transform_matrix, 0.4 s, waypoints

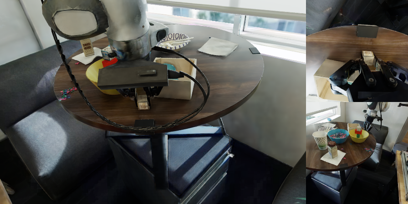R 506 -206 21, 13 12 -98, -68 73 0, 30. Camera 227 -580 371, 51 61 -61, 71 -70 -11
matrix: -0.722 -0.679 0.131 0.506 -0.669 0.734 0.119 -0.206 -0.177 -0.002 -0.984 0.021; gripper: 0.030

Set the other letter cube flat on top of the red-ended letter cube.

matrix: -0.771 -0.622 0.133 0.507 -0.613 0.783 0.105 -0.197 -0.169 0.000 -0.986 0.109; gripper: 0.000
